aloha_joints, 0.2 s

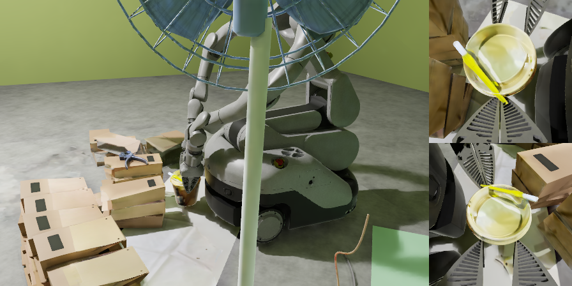R joints 4 -67 -119 -88 48 3 10, 366 -253 147, 25 43 -87, 87 -50 0, 61. L joints 9 9 87 -57 -5 27 -36, 413 -105 131, 3 -36 -93, -99 13 -8, 0. Camera 834 1425 936, -32 -88 -34, -94 34 0
[0.150, 0.156, 1.517, -1.000, -0.080, 0.473, -0.636, 0.00, 0.066, -1.167, -2.083, -1.528, 0.840, 0.046, 0.167, 0.51]

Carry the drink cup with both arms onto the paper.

[0.147, 0.155, 1.510, -1.004, -0.087, 0.472, -0.641, 0.00, 0.066, -1.167, -2.083, -1.528, 0.840, 0.046, 0.168, 0.51]
